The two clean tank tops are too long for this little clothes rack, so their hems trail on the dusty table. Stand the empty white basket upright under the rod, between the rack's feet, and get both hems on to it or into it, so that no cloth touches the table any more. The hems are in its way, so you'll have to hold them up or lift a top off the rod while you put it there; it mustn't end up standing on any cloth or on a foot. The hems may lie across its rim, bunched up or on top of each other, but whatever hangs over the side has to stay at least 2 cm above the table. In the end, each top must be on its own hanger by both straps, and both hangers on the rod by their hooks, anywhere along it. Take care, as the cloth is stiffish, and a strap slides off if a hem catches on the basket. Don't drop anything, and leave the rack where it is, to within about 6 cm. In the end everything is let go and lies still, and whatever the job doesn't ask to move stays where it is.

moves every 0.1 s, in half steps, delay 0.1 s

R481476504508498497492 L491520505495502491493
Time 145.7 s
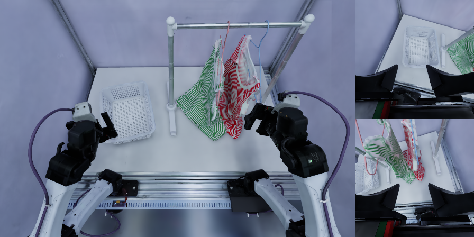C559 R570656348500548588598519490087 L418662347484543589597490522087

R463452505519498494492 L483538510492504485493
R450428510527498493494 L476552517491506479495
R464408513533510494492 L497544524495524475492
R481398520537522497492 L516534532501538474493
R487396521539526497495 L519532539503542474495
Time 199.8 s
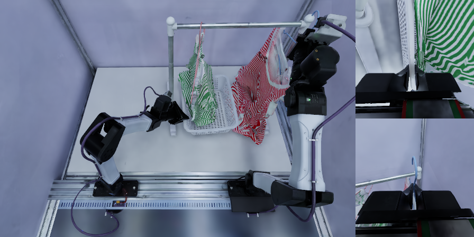C559 R596596385533480592594499466004 L504711384566556550564423501014

R496500423 L501494504
R493506427499494504496 L501494504
R492502420499494504496 L501494504
R490500418499494504496 L501496504
R488502424499492504496 L504496502
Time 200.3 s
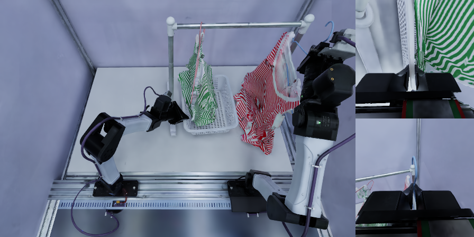C559 R597594371533480592594499466004 L504711384565556551564424502014

R483482425503492504496 L504498502
R481462427508490503496 L504502502500502498490
R479456445510490503496 L504502502
R479436459512490502496 L504508502500502500490
R475428473512488502496 L506512503498502500490
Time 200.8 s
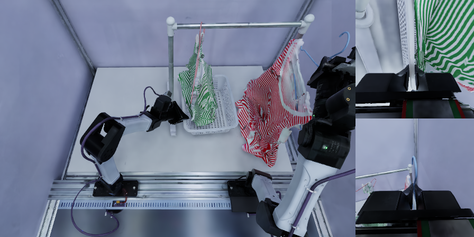C559 R597590356533478592594500466004 L504711385565556551564424502014

R480430481510490503496 L508514503
R483424488512492504496 L508518503498502502490
R486430496508492503496 L508520503498502504490
R488432500507492505496 L508524503
R492454503505492505496 L508522503497502506490
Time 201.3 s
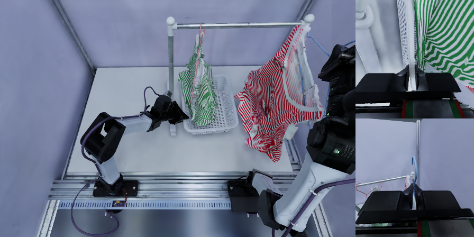C559 R594575351529473592595500470004 L504712385566556551564423501014

R494466503503494504496 L506524503497502506490
R494472501503496504496 L506524501497502506490
R490462499506496503496 L506526499495502505490
R492462499508496503496 L506526499495502505490
R494470499506496503496 L506526497495502507490
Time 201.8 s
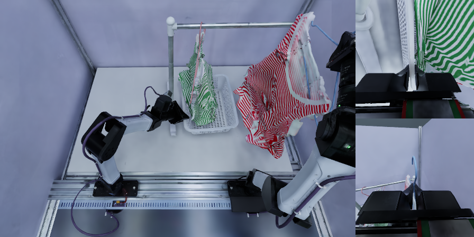C559 R593567352527471592596501472004 L505712386565556551565424501014

R496476499505498505496 L506526497495502507490
R494478501505496505496 L507528495495502507490
R496476499505498505496 L505528495495502507490
R496476499505498505496 L505528495493502507490
R496480499506498503496 L505528495493502507490
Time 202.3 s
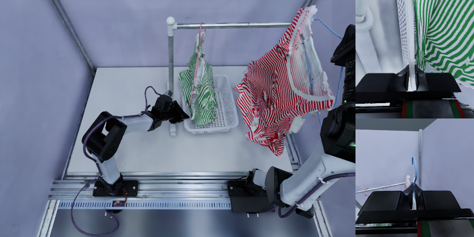C559 R592563352526470592596501473004 L505712386565556552565424500014

R496490501503498504496 L505528495493502507490
R498496502 L505528493493502507490
R496492498506498503496 L503528490493502507490
R500488498506500503496 L497528490493502507490
R502490498506500503496 L493528489493500507490
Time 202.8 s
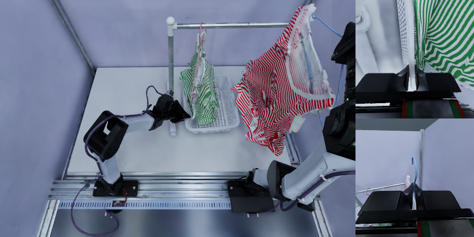C559 R592563353525472593597501475004 L506712387565556551565424500014

R502486502508500503496 L491526489493500507490
R497484494508500501496 L491526489493500507490
R500488498 L492526487493500507490
R504492501 L492526487493500505490
R502492496 L492524487493500505490
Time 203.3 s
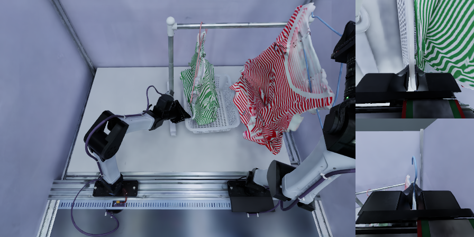C559 R592562353525471592597503475004 L507712387565556551565424500014

L494524487493502505490
L494524487493502505490
L491524489493500505490
R502504502 L491524489493500505490
R502504502 L491524489493500505490
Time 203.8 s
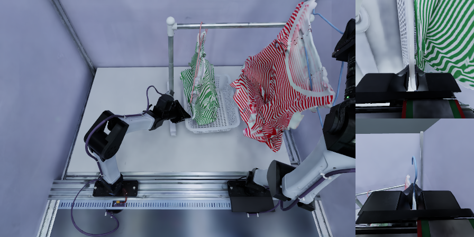C559 R592561353525469592597503475004 L507712387565556551565424500014

L491522489493500505490
L491522489493500505490
L491522489493500505490
R498498498 L491522489493500505490
R497498496 L491522489493500505490
R499498496 L491522489493500505490
L491522489493500505490
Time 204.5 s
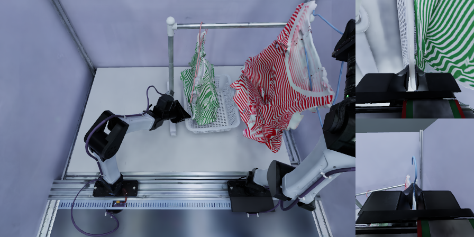C559 R592562354525470592597504475004 L507712387565555551565424500014

R498498498 L491522489493500505490
R496498498 L491522489493500505490
R484498498500494498496 L493518491495500505490
R474500497502488498496 L495514493498500504490
R464504501502484500496 L497512496
R464506501502484500496 L498508498498500502490
R459502503504480499496 L498506498
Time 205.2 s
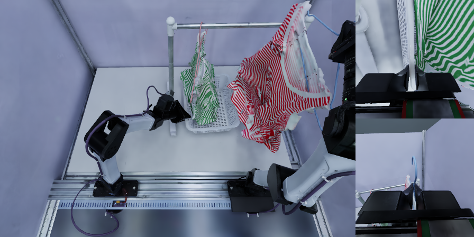C559 R587562353518470594598504483004 L507712387566555551565424499014

R467502506504484499496 L498504498500500500490
R471506508504486499496 L498506498
R464506510506482499496 L498506498
R472510511506486499496 L498506498
R480514512504490499496 L498506498
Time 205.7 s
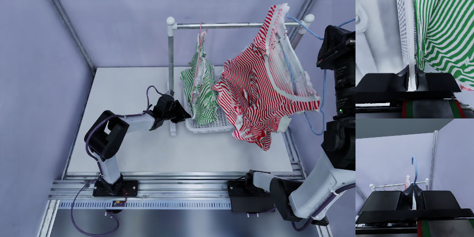C559 R579564351507467594600505494004 L507712387566555551565424499014

R485510508506492499496 L498506498
R489508507506496499496 L498504498
R495508505 L498504498
R495508507 L498504498
R499512508504500499496 L498506498
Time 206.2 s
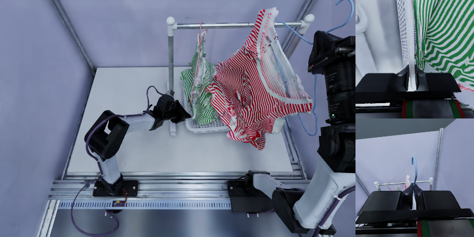C559 R576567351502466594600505500004 L507712387566555552564424499014

R501514508 L496504498
R501510508 L496504498
R499502508 L498504498
R499498508 L498504498
R501502508 L498504498
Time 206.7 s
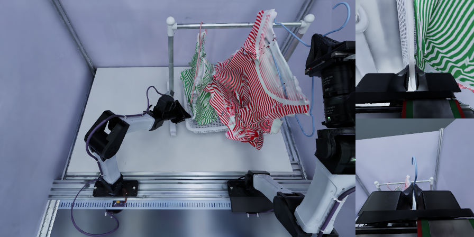C559 R576568351502464593600505500004 L507712387566555552564423499014

R501504510 L496504498
R499506510 L496504498
R499506508 L498504498
R501504506 L498504498
L496504498
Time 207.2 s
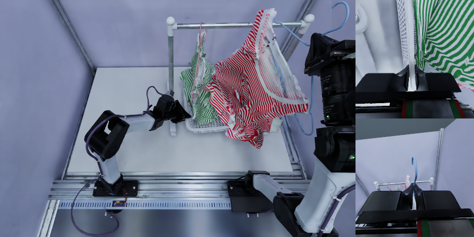C559 R576569353502464593600505500004 L507712387566555552564423499014

L496504498
L498504498
L498504498
L498504498
L498504498
L498504498
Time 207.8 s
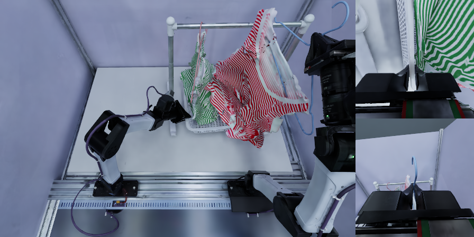C559 R576569353502464593600505500004 L507712387566555552564423499014

L498504498
L498504498
L498504498
R496530499 L498504498
R492560499 L498504498
R492558499 L498504498
R490554497504504501496 L498504498
R496548499506510501496 L498504498
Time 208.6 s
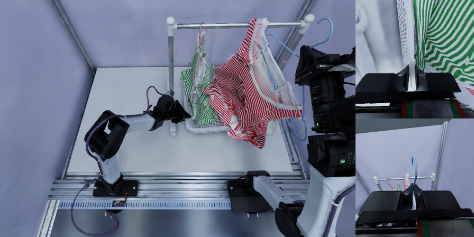C559 R574577352499464593600504502004 L507712387566555552564423499014

R501550508502510502496 L498504498
R511548509498516502496 L498504498
R519538507500520502496 L498504498
R509544505498516502496 L498504498
R507532505498512500496 L498504498
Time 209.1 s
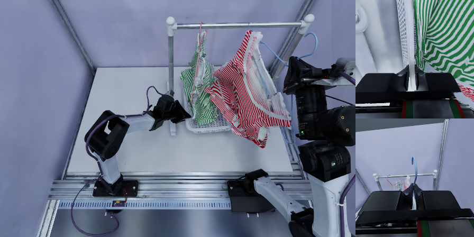C559 R571587353499463593600504502004 L507712387566555552564423499014

R512524504498514500496 L498504498
R510520503500512500496 L498504498
R506524503498510502496 L498504498
R502524502498508500496 L498504498
R504522502498508502496 L498504498
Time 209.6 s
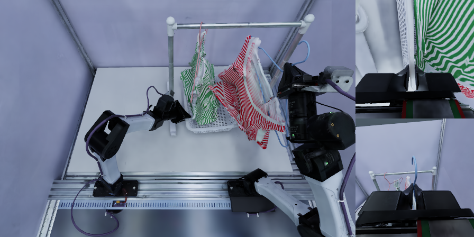C559 R571592354503464593600504498004 L507712387566555552564423499014

R502522502498506500496 L498504498
R502522502498506502496 L498504498
R500518502 L498504498
R500514502 L498504498
R502508502 L498504498
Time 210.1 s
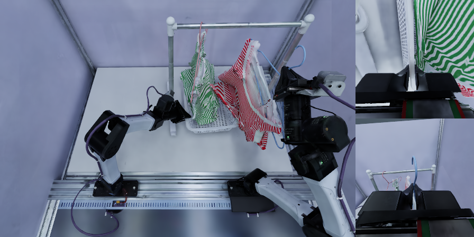C559 R571596354506464593600504495004 L507712387566554552564423499014

R502506500 L498504498
R500506502 L498504498
R498506502 L498504498
R498506502 L496504498
R498506502 L498504498
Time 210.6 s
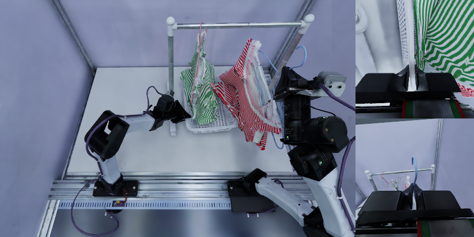C559 R571595354507464593600505494004 L507712387566554552564423499014

R498506502 L496504498
R498506502 L498504498
R498506502 L498504498
R498504502 L496504498
R498504502 L498504498
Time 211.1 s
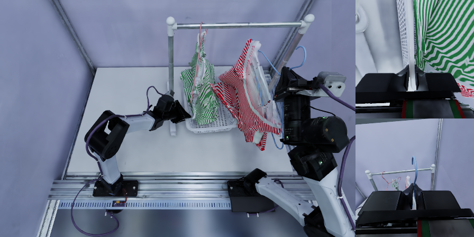C559 R571596354507464593600505494004 L507712387566554552564423499014

R498504502 L498504498
R494482499 L498504498
R490458497 L496504498
R489434493500502498496 L498504498
R493416491502506500496 L498504498
R497416490502510500496 L496504498
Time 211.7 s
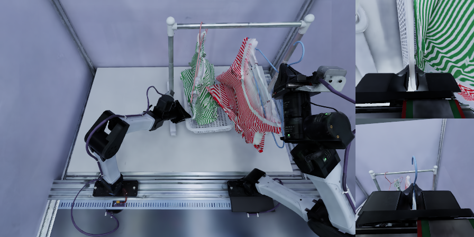C559 R568591353504465594600504497004 L507712387566554552564423499014

R500418488502514502496 L498504498
R499418490504516502496 L498504498
R499418492504518502496 L496504498
R503428492503518504496 L498504498
R503436492503516504496 L498504498
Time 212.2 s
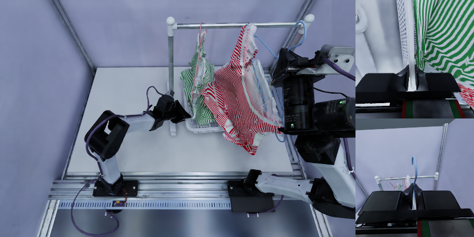C559 R561576353506465594600502494004 L507712387566554552564423499014

R505454491503514504496 L496504498
R507464491503512504496 L498504498
R507470491505510505496 L498504498
R509474491505508505496 L498504498
R511476491505506505496 L498504498
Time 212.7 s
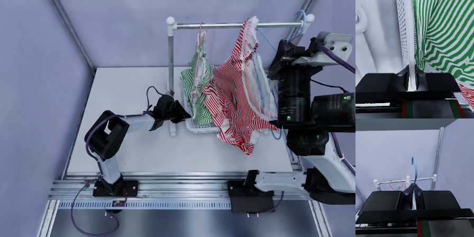C559 R559573353511466593599502489004 L507712387566554552564423499014

R511480493505502505496 L496504498
R511482495 L496504498
R506484497 L498504498
R504484497 L498504498
R501486496 L498504498
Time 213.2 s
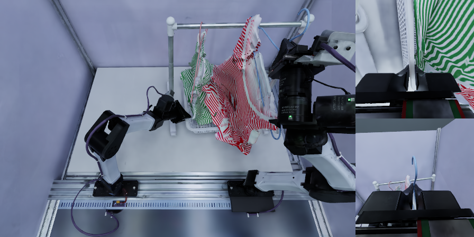C559 R560572352514466593599504486004 L507712387566554552564423499014

R498490498 L498504498
R496494499 L496504498
R494496501 L496504498
R494496501 L498504498
R494496501 L498504498
R496496499 L496504498
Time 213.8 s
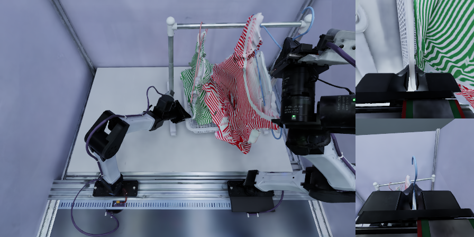C559 R561571352514465593599505487004 L507712387566554552564423499014

R496496499 L498504498
L496504498
L496504498
L498504498
L498504498
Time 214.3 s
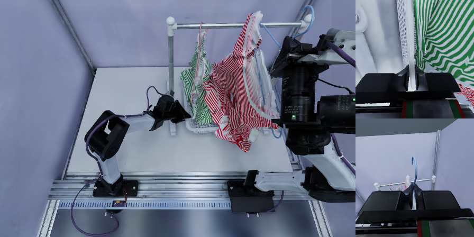C559 R561570352513464592599505488004 L507712387566554552564423499014

L498504498
L498504498
R500508500 L509504493498494502490
R500514500 L520504488498490502490
R498518500 L530504484498484502490
R498524502 L537504483498482502490
R498530502 L534504486498480502490
R498536502 L527504491498478502490
R498550500 L518504500498482502490
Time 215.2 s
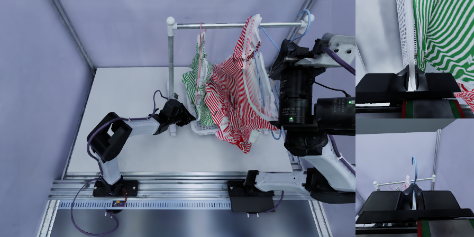C559 R560573352513464592599503487004 L513712383562554556564423503014

R498560500 L511504506498486502490
R498572502 L505504509498490502490
R498572504 L503504508498494502490
R499554504 L503504510498494502490
R499548504 L503504510498494502490
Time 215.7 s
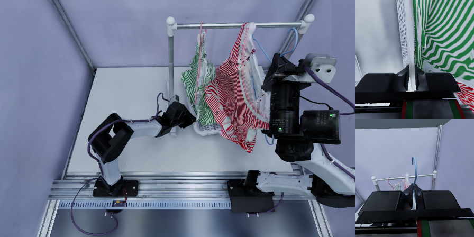C559 R559583352512463592599502488004 L515712382560554559564423506014

R499544504 L503504510498494502490
R499548506498502504496 L501504510498494502490
R499538504 L501504510498494502490
R501532504499502506496 L501504510498494502490
R503530504499502508496 L501504510
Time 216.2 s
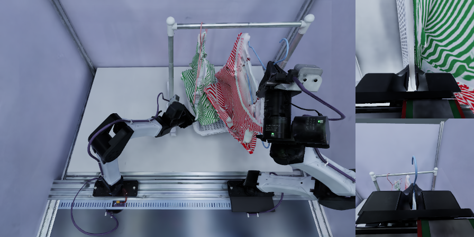C559 R558589352511464593599501488004 L515712382559554559564423506014

R503532504499502508496 L501504510
R505530505499502508496 L501504510
R503532504499502508496 L501504510
R503532504499502508496 L501504510
R503528504499502506496 L501504510
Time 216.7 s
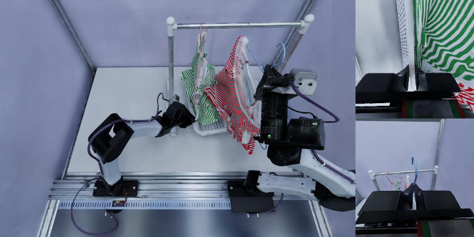C559 R558593353512464593599501488004 L515712382559554559564423506014

R504522502497502506496 L501504510
R504516502497502506496 L501504510
R504514502499502506496 L501504510
R504514502499502506496 L501504510
R504514502499502506496 L501504510
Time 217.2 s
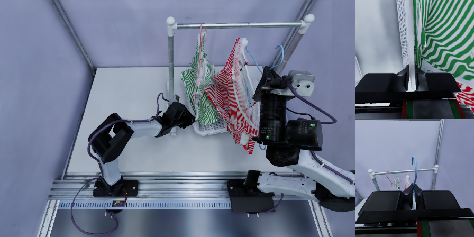C559 R558594353512464593599501488004 L515712382559554559564423506014

R504514502 L501504510
R506510501 L501504510
R506506501 L501504510
R504504501 L501504510
L501504510
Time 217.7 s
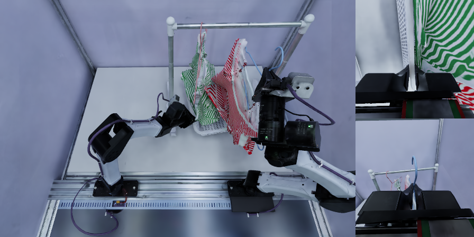C559 R558596353513464592599504487004 L515712382559554559564423506014

L501504510
L501504510
L501504510
R497506522496504499496 L501504510
R492510545496506499496 L501504510
R484510564494506497496 L501504510
R468506575497498496496 L501504510
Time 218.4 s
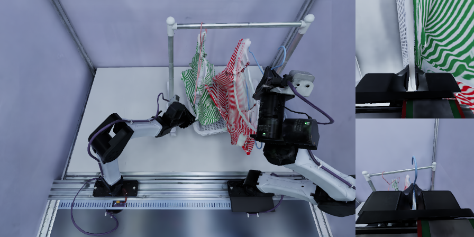C559 R561598356520466592598506481004 L515712382559554560564423506014

R460498577499492496496 L501504510
R463494580500492498496 L501504510
R468488579502492500496 L501504510
R472482579502492500496 L501504510
R474480573504492502496 L501504510
